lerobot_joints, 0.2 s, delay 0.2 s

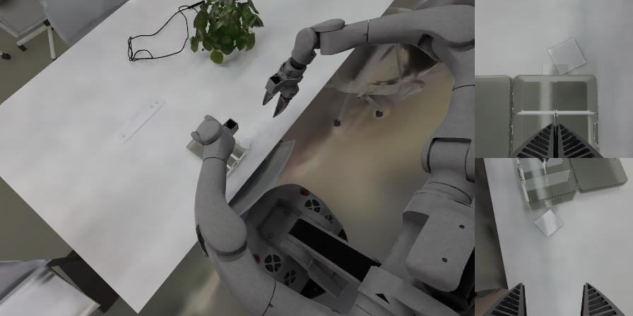R joints 76 -62 -144 -100 50 -28 50, 511 -274 176, 8 30 -95, 97 -25 0, 60. L joints -42 10 112 -67 -48 44 -50, 552 -32 92, -1 -18 -98, -100 0 1, 1. Camera 308 199 1093, 18 -23 -96, -78 -63 0
{"right_j1.pos": 75.6, "right_j2.pos": -62.2, "right_j3.pos": -143.5, "right_j4.pos": -100.1, "right_j5.pos": 50.2, "right_j6.pos": -28.3, "right_j7.pos": 50.2, "right_grip.pos": 50, "left_j1.pos": -42.0, "left_j2.pos": 9.9, "left_j3.pos": 111.8, "left_j4.pos": -66.8, "left_j5.pos": -48.0, "left_j6.pos": 44.4, "left_j7.pos": -50.2, "left_grip.pos": 0}

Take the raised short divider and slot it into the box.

{"right_j1.pos": 75.6, "right_j2.pos": -62.2, "right_j3.pos": -143.5, "right_j4.pos": -100.1, "right_j5.pos": 50.2, "right_j6.pos": -28.3, "right_j7.pos": 50.2, "right_grip.pos": 51, "left_j1.pos": -41.4, "left_j2.pos": 9.8, "left_j3.pos": 111.9, "left_j4.pos": -66.3, "left_j5.pos": -47.7, "left_j6.pos": 44.0, "left_j7.pos": -49.8, "left_grip.pos": 0}
